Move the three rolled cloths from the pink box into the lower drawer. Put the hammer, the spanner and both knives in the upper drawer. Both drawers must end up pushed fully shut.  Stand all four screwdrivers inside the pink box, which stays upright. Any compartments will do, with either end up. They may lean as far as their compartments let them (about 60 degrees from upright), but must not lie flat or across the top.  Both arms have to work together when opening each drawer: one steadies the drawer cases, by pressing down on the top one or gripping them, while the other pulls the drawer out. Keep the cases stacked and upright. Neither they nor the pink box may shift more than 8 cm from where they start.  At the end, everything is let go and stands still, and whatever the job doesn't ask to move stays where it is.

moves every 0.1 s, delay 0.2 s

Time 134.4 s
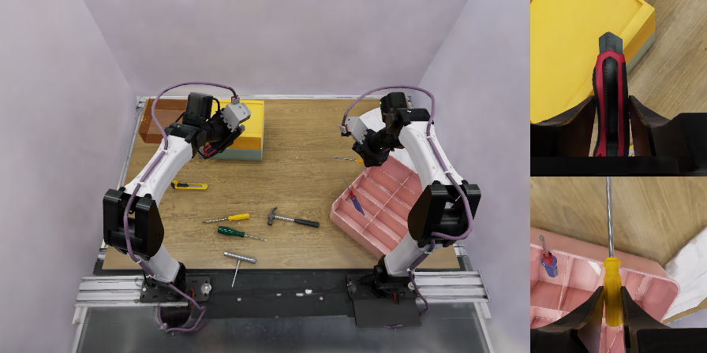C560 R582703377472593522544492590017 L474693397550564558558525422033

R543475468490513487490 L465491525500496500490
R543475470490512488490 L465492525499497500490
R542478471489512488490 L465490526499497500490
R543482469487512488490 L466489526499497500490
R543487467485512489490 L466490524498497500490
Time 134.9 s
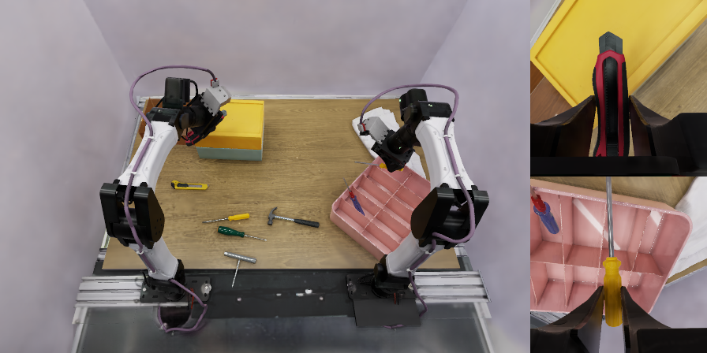C560 R597696369487598516556494583017 L460688407545564562563526427033

R540493467484511490490 L466492524497497500490
R537496468484510491490 L466493524497496500490
R525501476487507493490 L466494526498496499490
R515505484490505494490 L467494526498496499490
R507503489493502495490 L477495517
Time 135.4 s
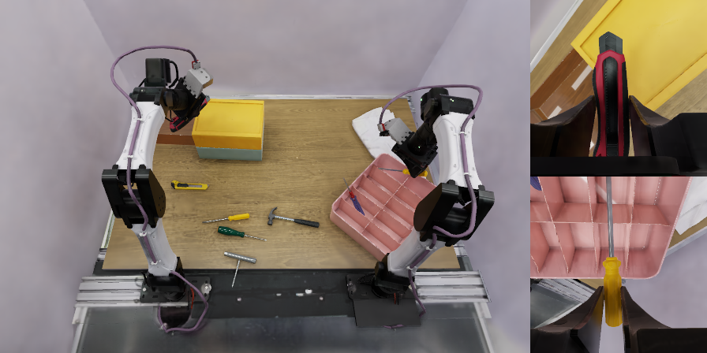C560 R610694361497600504567499574017 L447684419541566563567525430033

R505502491495501496490 L478498515498498499490
R504501491495501497490 L480501511497499499490
R504501491496501498490 L479500514498499499490
R503501491496500498490 L484502510
R503501491496500498490 L485506505497498499490
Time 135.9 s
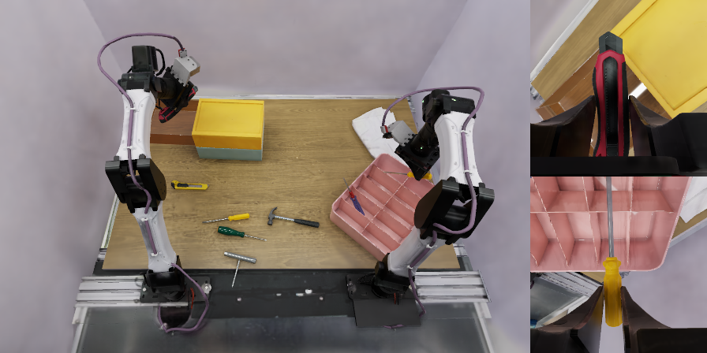C560 R612694360500600501569500572017 L438683428539567564569524432033

R502501492496500498490 L488507503497499498490
R501500493497500499490 L490504505
R501499495 L490505506499499498490
R500500497 L490505504
L492504503
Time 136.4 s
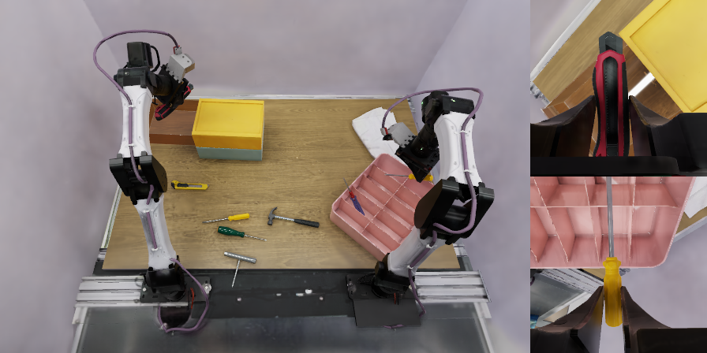C560 R613695358502600498570500572017 L434685431538569562570522432033

L494506502
L495506501
L496504502
L495495503503499500490
L495485505506499500490
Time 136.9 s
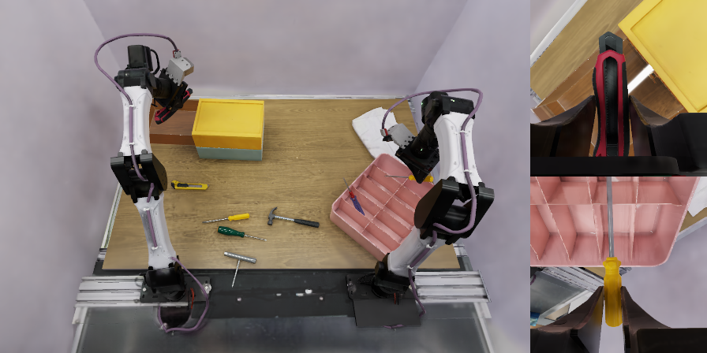C560 R613695358502600497570501572017 L432691431538572558571518432033

L495483505507499500490
L495483505507499500490
L495483505506499500490
L496484503505499500490
L497485501504499500490
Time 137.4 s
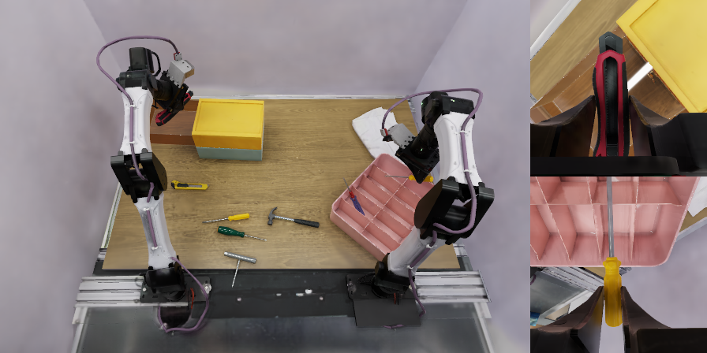C560 R613695358502600497570501572017 L432693432538572558571517432033

L499486501504500500490
L501487500504500500490
L501489499
L501494499
L501502499
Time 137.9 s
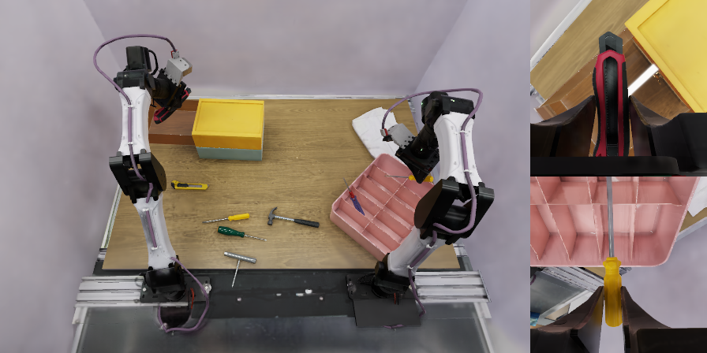C560 R613695358502600497570501572017 L431690433537569561572520433033

L501511500497500499490
L500514499496500499490
L500514499496500499490
L500513500496500499490
L500511500497500500490
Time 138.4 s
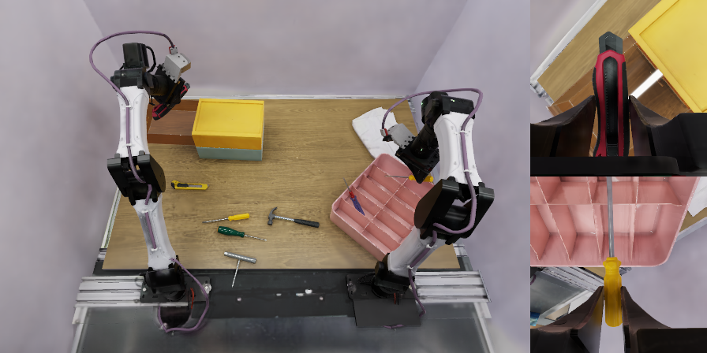C560 R613695358502600497570501572017 L431686432538567564571523434033

L500509500
L500509500
L500509500
L500508500
L500504500
hold
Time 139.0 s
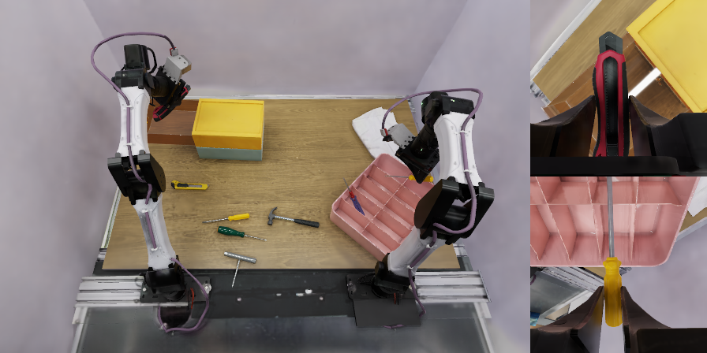C560 R613695358502600497570501572017 L431688432538568562571521433033

L500497500
L499494501
L499494501
L499494501
L500498500
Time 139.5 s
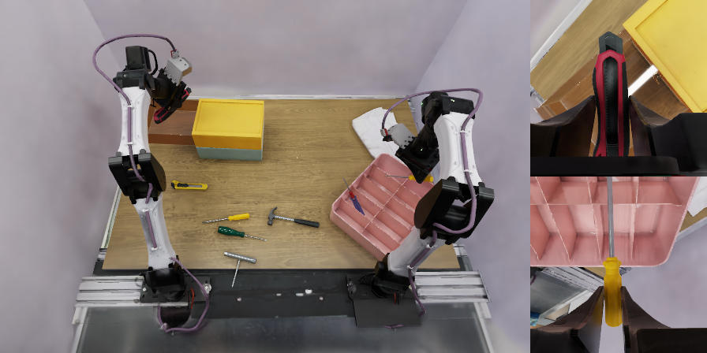C560 R613695358502600497570501572017 L431690432538569561571520433033

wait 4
R499506503 L500505502
R497512506 L501512504
R494523512502500499490 L501522506502499500490
R492530518504501499490 L500524507505499501490
R488536520504501499490 L499520506507499501490
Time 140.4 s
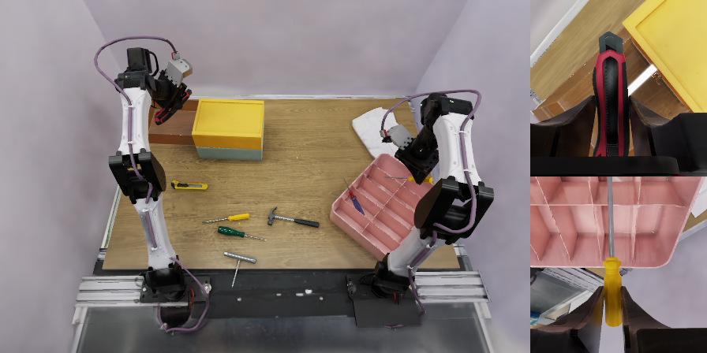C560 R613697357501600496570502572017 L431694432538571559572518432033

R487538520503501499490 L499510508509499501490
R489536518 L499498510511499501490
R490535516 L499493509510499501490
R492531514500501500490 L500492506508499501490
R493528512 L500492504507499501490
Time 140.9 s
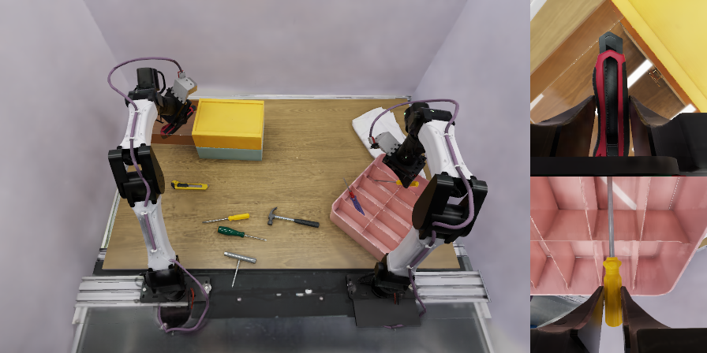C560 R609708361502600497569501572017 L431711431539572557572516432033

R494523510 L500490503506499501490
R494521507 L500491502504499500490
R496517505 L500491501503499500515
R497514503497501501490 L500491500502499500515
R497511503497501501515 L500491500502499500515
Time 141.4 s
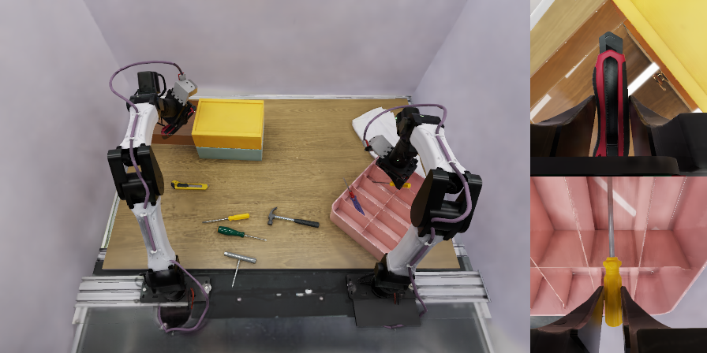C560 R607715363502600498569500572017 L431711432538570560572519433033

R498509502497501500515 L500492499
R498507502498501500514 L499488493500500500500
R498506502 L498484487498500500500
R497498498496500501500 L496474481
R497488493495500501500 L495468476496502500500
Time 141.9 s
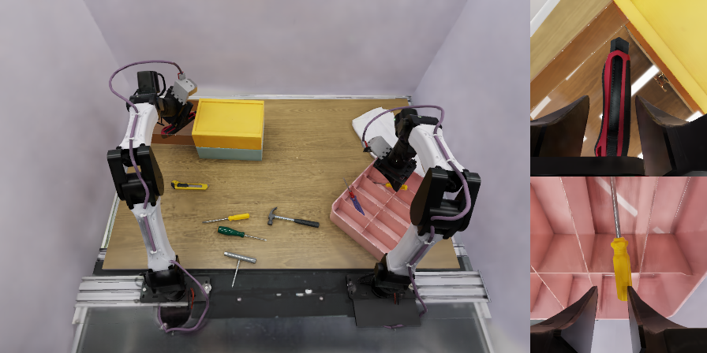C560 R607717364502600497569501572031 L431710433538569561572520433047

R498473495496500501500 L493461474497505500500
R497460498498500501500 L491455475499507501500
R492455499501499503512 L493462467498513502500
R486457497501497505512 L498472459497518503500
R473470488500495508509 L503486450494521503500
